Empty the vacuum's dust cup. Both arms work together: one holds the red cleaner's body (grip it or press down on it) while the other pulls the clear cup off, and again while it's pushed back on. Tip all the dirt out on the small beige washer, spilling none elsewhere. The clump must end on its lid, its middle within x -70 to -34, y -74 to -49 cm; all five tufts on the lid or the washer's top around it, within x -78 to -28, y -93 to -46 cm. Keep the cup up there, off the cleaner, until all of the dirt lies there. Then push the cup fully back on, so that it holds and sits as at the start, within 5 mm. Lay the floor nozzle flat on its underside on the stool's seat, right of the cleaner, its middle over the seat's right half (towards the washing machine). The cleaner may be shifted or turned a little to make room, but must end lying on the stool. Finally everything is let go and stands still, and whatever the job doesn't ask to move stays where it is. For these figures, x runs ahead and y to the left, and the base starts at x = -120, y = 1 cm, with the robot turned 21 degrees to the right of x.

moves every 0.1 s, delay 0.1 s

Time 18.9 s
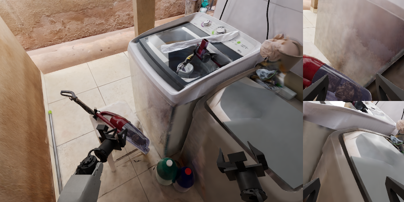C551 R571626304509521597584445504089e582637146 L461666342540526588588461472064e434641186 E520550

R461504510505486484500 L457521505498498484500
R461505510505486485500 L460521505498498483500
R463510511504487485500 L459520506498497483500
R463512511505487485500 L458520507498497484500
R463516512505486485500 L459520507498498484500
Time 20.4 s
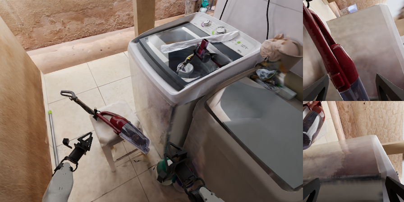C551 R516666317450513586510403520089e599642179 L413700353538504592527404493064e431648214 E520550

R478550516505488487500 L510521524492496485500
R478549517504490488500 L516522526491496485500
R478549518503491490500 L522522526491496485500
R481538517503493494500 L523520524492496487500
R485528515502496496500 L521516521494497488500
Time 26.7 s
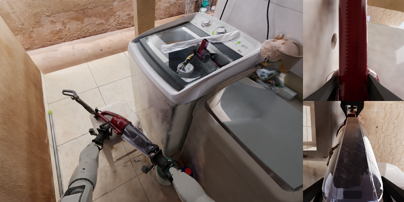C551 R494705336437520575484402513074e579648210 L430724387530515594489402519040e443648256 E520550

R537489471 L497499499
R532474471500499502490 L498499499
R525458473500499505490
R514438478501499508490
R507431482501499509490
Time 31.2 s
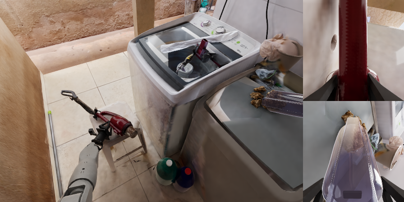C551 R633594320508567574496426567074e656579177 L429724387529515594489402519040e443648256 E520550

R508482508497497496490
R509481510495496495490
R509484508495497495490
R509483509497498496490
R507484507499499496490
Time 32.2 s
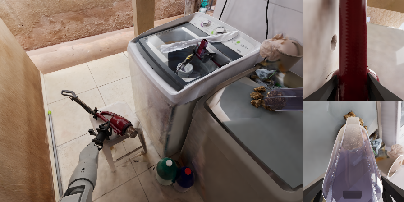C551 R635585324504576565485436575074e657581188 L429724387529515594489402519040e443648256 E520550

R512467480501499497490
R512470474501499497490
R515476474500500496490
R513485477499500496490
R508493487
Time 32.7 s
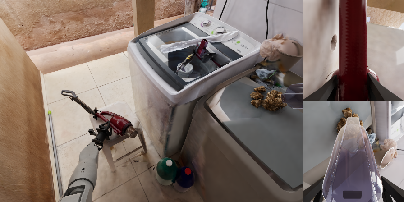C551 R638572315503575567483435574074e660568179 L429724387530515594489402519040e443648256 E520550

R506497494
R505498498
R503497500
R504495500
R504494500
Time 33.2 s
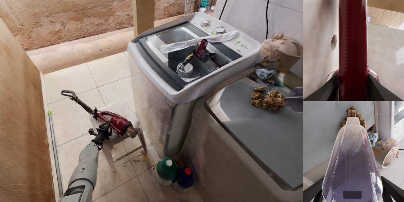C551 R639572312503576565483436575074e660562175 L429724387529515594489402519040e443648256 E520550

R503494500
R502496500
R501497500
R501497500
R500498500
hold
hold
R501498500
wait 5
R488501502503500502490
R476504504506500503490
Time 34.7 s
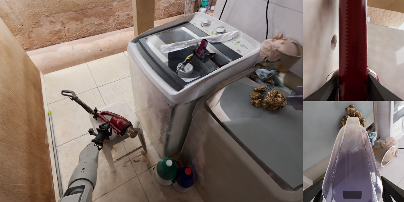C551 R639571313504574567482435574074e660562174 L429724387529515594489402519040e443648256 E520550

R458510505509500505490
R448517506511499506490
R438517508514499507490
R432519509515499508490
R430518509515498509490
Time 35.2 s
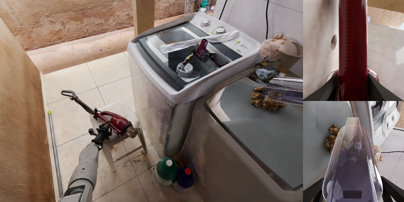C551 R619575316500559581488420559074e658569175 L429724387529515594489402519040e443648256 E520550

R453509505511498507490
R457505506511498506490
R473502505508500503490
R457510505509498507490
R465507502506497506490
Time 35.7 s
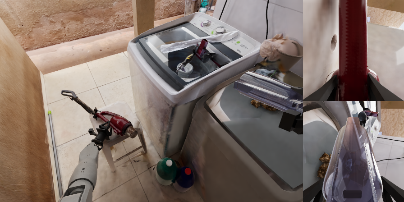C551 R597581319494543590495410543074e652590180 L429724387529515594489402519040e443648256 E520550

R456510503510497507490
R445517504512496508490
R431522504514494510490
R424528501512492512490
R428525501513492512490e453554504
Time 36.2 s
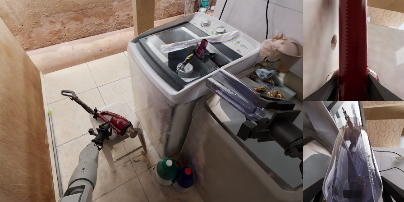C551 R573590321484525595503403526074e641609183 L429724387529515594489402519040e443648256 E520550

R430526501512491511490
R431531499510490511490
R436534497507489510490
R440535496506489509490
R444538494505488507490
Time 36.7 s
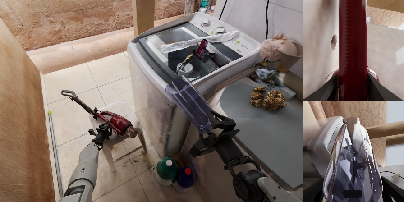C551 R541605320466503594517402510074e621629183 L429724387529515594489402519040e443648256 E520550

R446540493504487506490
R453549492500487503490
R460554493499487501490
R469558495499489497490
R476561497499490495490
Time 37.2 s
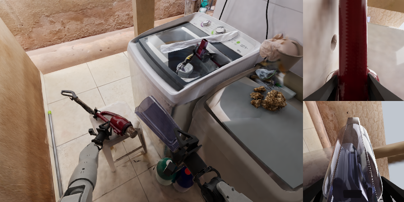C551 R518630315445498584520402510074e612636182 L429724387529515594489402519040e443648256 E520550

R483563500498492493490
R487563503499493492490
R491563507499495491490
R492563509499496490490e483509513
R494557511500498491490e481509514
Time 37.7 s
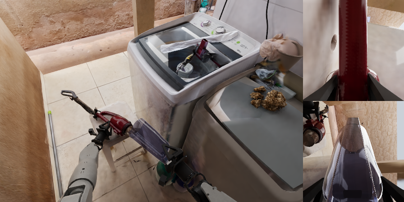C551 R512664315436509576503401514074e608638186 L429724387529515594489402519040e443648256 E520550

R493552511501499493490
R494545511501499493490
R495542512501499493490
R495534512501500495490
R494529511501500496490
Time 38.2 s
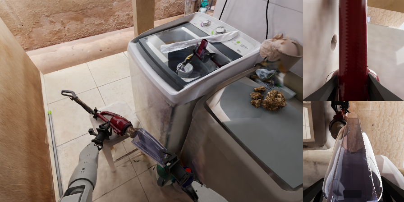C551 R512690320437518575488402513074e601642193 L429724387529515594489402519040e443648256 E520550

R487523512501500497490
R482520515500500498490
R475511519
R471502521
R469498522
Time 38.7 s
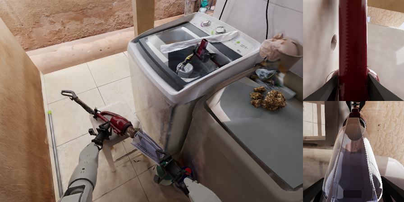C551 R507703326438522575482403514074e592645201 L429724387529515594489402519040e443648256 E520550

R470499523
R470500523
R469501523
R474498518
R479496512
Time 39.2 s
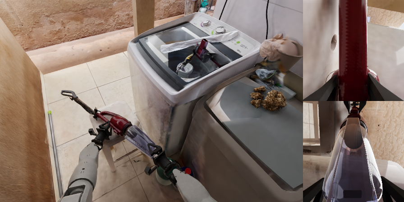C551 R496706336438522576483402514074e581648210 L429724387529515594489402519040e443648256 E520550

R487495505
R493497502
R496497500
R495496500
R495495501
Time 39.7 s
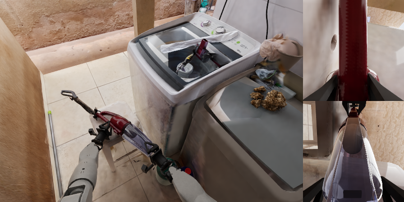C551 R493706338438521575483402514074e578648213 L429724387529515594489402519040e443648256 E520550

R495495500
R495496500
R497496500
R498496500
R499497500
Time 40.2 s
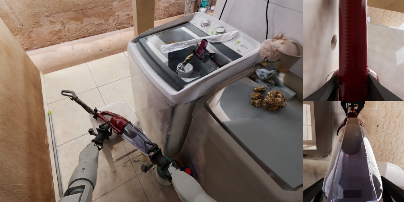C551 R492706338438521575483402513074e578648213 L429724387529515594489402519040e443648256 E520550

R499498500
hold
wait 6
R495499501
R489500502500501499490
R487499504
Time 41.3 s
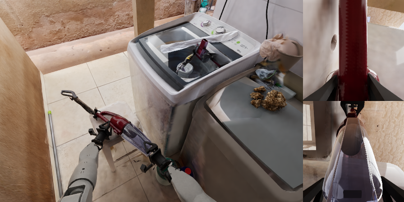C551 R491706339438521576483402513074e577648214 L429724387529515594489402519040e443648256 E520550

R487499504
R489498506
R490496508
R491493511501498501490
R491492512500497501490 L501498500
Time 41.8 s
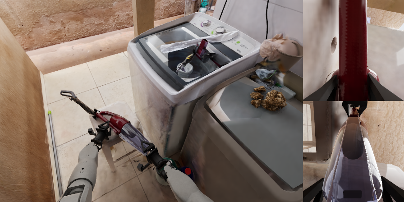C551 R488707340439521576483402513074e573648216 L427724387529516594490403520040e443648257 E520550

R494492509 L503497500
R495493508 L506498499
R495495508500498501490 L506498500
R494495509500497501490 L506497500
R496496510 L505498499
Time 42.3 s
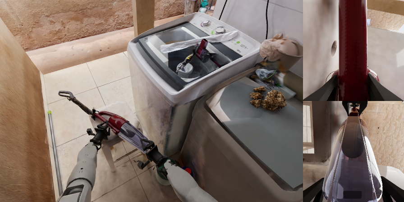C551 R487708343436522574482402513074e572647219 L426724387528516595490402519040e442648257 E520550

R496497510500498501490 L505498499
R496497506 L505498500
R496496504 L504498500
R494495503 L504498500
R494495502 L504499499
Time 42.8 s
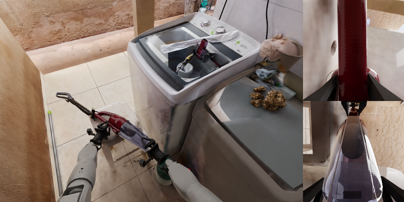C551 R488708346434521572483402513074e572647222 L426724387527516595490402519040e442648257 E520550

R494495502 L504499499
R494495502 L504499499
R494495502 L504499499
R494495502 L504498499
R494495502 L504499499
R494495502 L504498500
R494495502 L504498500
R494495502 L504499499
R494495502 L504498499
R494495502 L504499499
R495496501500500500517 L504498500500502499525
R496496501499501500517 L504498500500502499525
R497497500499501500516 L504499499499501499523
R499500498 L495501502499498501506
R508500490 L491499495
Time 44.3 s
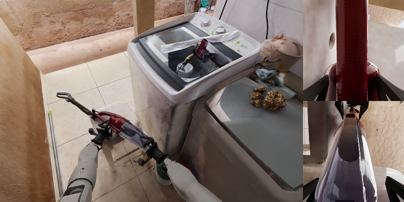C551 R487707346435520573483402512089e572647222 L429724387531514594489402519063e443648256 E520550

R514498484 L490497490
R521493476 L489495480
R528492472 L486496471
R531491472 L488481473500500505500
R531492473 L488465480501501511500
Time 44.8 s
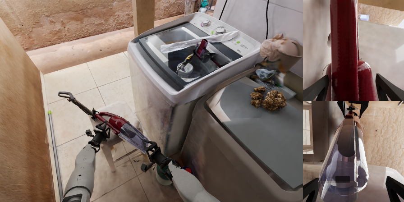C551 R492703338434519572484402512090e579647214 L427720381531515594491402519064e442649248 E520550

R525496476 L498447493507503514500
R519499479 L508443500511504514500
R512503487 L521443508514506513500
R507503493 L528442513516507513500
R504504497 L531444515515508513500
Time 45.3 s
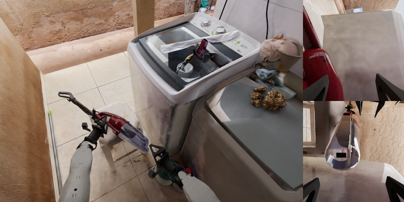C551 R500699330434519573484402511090e589646206 L432697380536507593514401503064e442651233 E520550

R503503498 L529442515515507512500
R503503498 L525441516516507512506
R504504498 L525442516516507512506
R502502499 L528442516516507513500
L529440518516507512500
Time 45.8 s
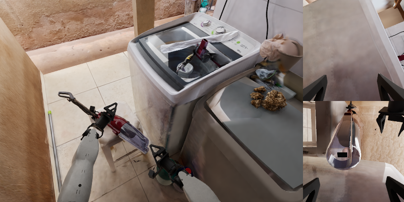C551 R501700330434520573484402512090e589646205 L450671386549493587532409474068e438651235 E520550

L532439519516508513500
L532441520516508513500
L534443521515508514500
L536446522514508514500
L539447522513509515500
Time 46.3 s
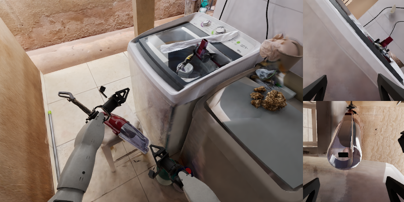C551 R501700330434520573484402512090e589646205 L469646395565486575545428447068e433648246 E520550

L540448523512509515500
L541451524511509515500e495485545
L542453525510509515500e498483548
L545456525508509516500
L547459524507509516500
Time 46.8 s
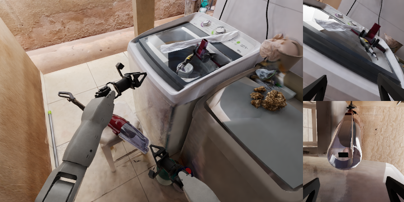C551 R501700330434520573484402512090e589646205 L493625404580493559550452428068e430642265 E520550

R500498500 L541465525506507516500
L523474520504504510500
L523477518503504510500
L516486514502503508500
L526487515502504510500
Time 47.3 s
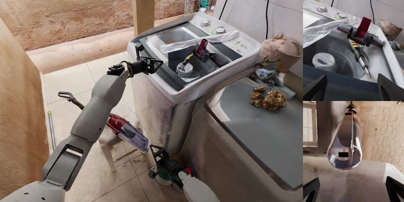C551 R501700330434520573484402512090e589646205 L512614412587508549549469419068e432633284 E520550

L518482515502503507500
L527481516502504509500
L520483515502503508500
L531482520502504513500
L543477523502507515500
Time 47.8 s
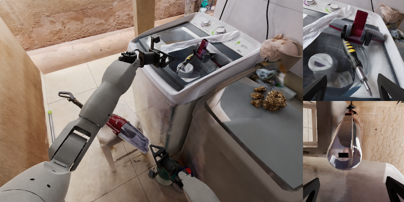C551 R501700330434520573484402513090e589646205 L526610417588522542546478414068e437625298 E520550

L554473529503508519500e536448554
L562466532503509521500e545436558
L563466532503509522500e550431556
L566468530503510522500e556426554
L561469529503509521500e556426548
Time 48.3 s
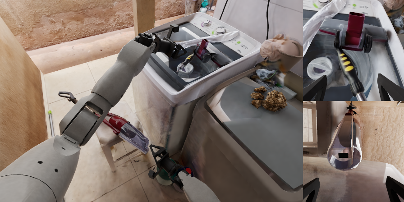C551 R501700330434520573484402513090e589646205 L543605424585539534541489409068e446610313 E520550

L556469529503508520500e556426542
L546470525503506517500e549434535
L537472522503505514500e543442527
L525476516502503509500e531457518
L513481511501501504500e518473510
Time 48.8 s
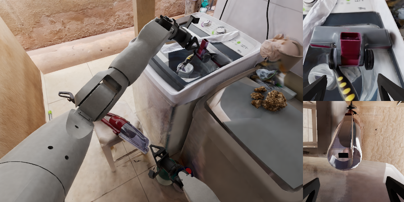C551 R501700330434520573484402513090e589646205 L559600431579555528534499406068e461593324 E520550

L504487506
L498498502
L494503503
L495502503
L495500503
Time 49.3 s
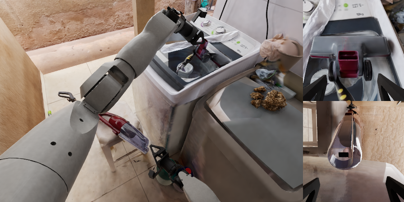C551 R501700330434520573484402513090e589646205 L563596432578557527533500405068e466587326 E520550

L497500502
L498499501
hold
L500498500
L500498500
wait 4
L500498500
L500498500
L506502504
L513506507501500501500
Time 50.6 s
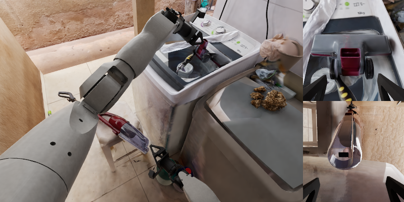C551 R501700330434520573484402513090e589646205 L562597433578557527533500406068e466587326 E520550

L518510508
L526507504
L528506503
L527507505
L520507505
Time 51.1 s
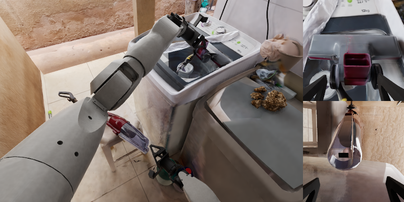C551 R501700330434520573484402513090e589646205 L568604437577557528534500406068e475584326 E520550

L515505503
L509500500500500500460
L505498500501500501460
L502498500501500501460
L500498501501500501460
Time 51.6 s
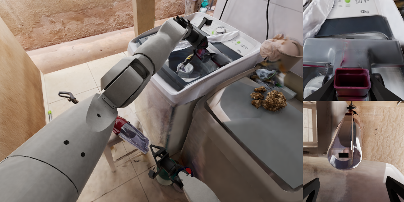C551 R501700330434520573484402513090e589646205 L574607438578557528534500406041e482580326 E520550

L500498501500500501460
L501498500500500501460
L501497500
L501497500
L500498501
L500498501
L500497500
